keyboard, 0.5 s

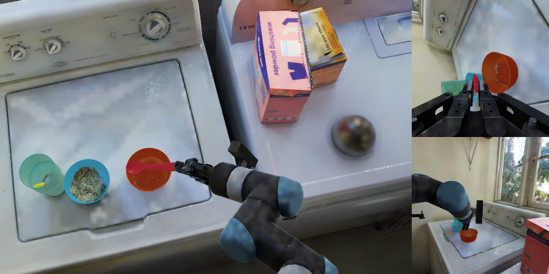R -55 1102 339, -78 50 37, 48 86 -17, 7. Camera 1274, 0 94 35, 100 0 0

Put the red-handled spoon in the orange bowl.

> d8 f12 s1 i2 q1 j2 x7
